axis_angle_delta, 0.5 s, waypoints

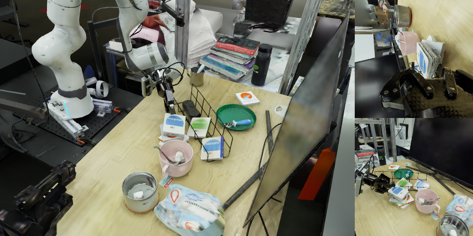R 459 90 82, 61 -67 -42, -27 33 -91, 61. Camera 901 -693 832, -36 67 -65, 88 47 0

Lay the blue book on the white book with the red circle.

position: -0.6 0.9 -1.3; rotation: 0.45 -0.89 -0.03 0.5; gripper: 7.2
